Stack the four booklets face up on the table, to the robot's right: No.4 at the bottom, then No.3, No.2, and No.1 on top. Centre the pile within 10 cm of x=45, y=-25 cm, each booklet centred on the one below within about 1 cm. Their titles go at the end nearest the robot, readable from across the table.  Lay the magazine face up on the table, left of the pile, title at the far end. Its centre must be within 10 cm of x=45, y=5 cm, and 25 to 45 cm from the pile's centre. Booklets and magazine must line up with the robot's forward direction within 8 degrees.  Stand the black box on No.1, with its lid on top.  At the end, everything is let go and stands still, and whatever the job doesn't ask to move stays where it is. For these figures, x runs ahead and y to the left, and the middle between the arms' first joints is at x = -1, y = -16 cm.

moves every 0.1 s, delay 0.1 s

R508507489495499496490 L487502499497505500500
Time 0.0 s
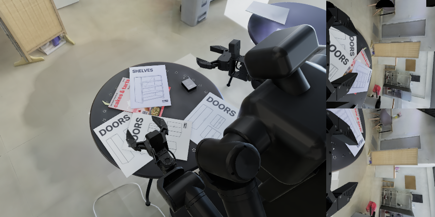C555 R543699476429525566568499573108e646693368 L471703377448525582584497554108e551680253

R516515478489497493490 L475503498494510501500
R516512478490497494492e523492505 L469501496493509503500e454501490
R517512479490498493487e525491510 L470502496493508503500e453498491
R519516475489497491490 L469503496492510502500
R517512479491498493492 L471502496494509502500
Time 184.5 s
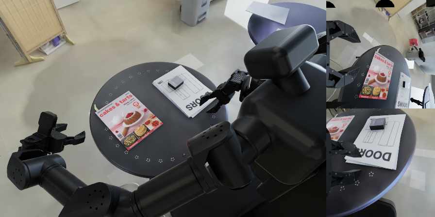C555 R548738417458590512571541443041e641670435 L406712372517571568592513464076e464651286

R496508505
R496504505
R494501505
R493499506
R493499507
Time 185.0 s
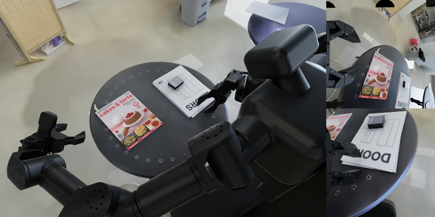C555 R546741420458590511571540443041e642671433 L406712372517571568592513464076e464651286

R496499505
R496499505e502504496
R495499506e501504496
R496500505
R498499502
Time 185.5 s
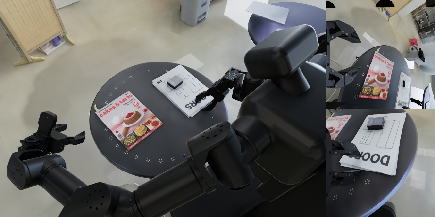C555 R544741423458590512571541443041e642672433 L406712372517571568592513464076e464651286

hold
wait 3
R502498496
R505497492
R508484488502497500500
R510471488504494500500
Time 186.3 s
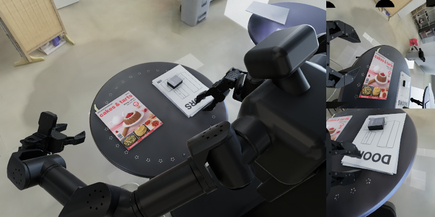C555 R545739421458590512571541443041e642672433 L406712372517571568592513464076e464651286

R505473495508488501500
R501482501511485501500e510488506
R502489510512485501500e517485505
R504493516512485500500
R505494524512485500500
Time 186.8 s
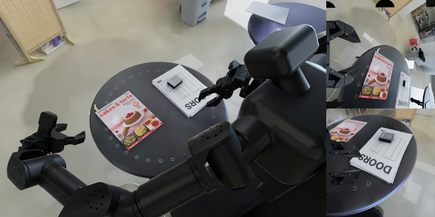C555 R547728421453587517582550472041e647663438 L406712372517571568592513464076e464651286

R503493528512485501500
R504493531512485501500
R503493532513485501500
R504494533513486501500
R503494532513485501500
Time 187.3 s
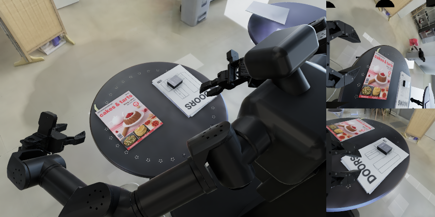C555 R548725434445581520584554508041e658648441 L406712372517571568592513464076e464651286

R503494533513485500500
R503493534513486501500
R503493533513486501500
R504494532513486501500
R503493532512485501500
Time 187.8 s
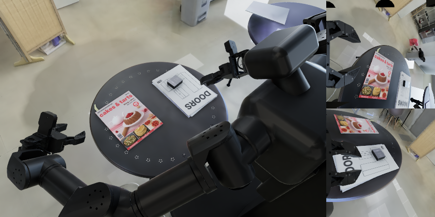C555 R549722448438576520575550543041e665637440 L406712372517571568592513464076e464651286

R504494533512485500500
R503492534513486501500
R503493532513486501500
R504494532512486501500
R503493532512485501500
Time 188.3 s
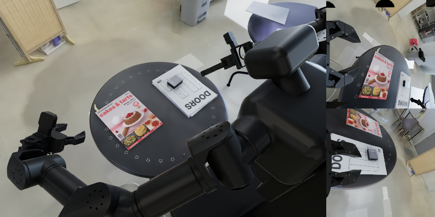C555 R550719462431571517558539572041e668631439 L406712372517571568592513464076e464651286

R504493533513486501500
R503493532513486501500
R504494531512486501500
R503494531512485501500
R503494531512485500500
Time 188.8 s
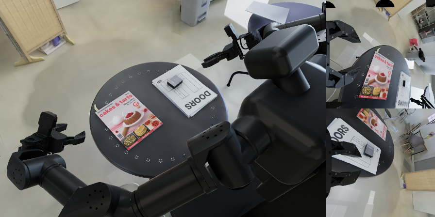C555 R551716476426566512533521592041e668630439 L406712372517571568592513464076e464651286

R502494530512486501500
R502493530512486501500
R503494529512486501500
R501493529511487502500
R502496524509489501500
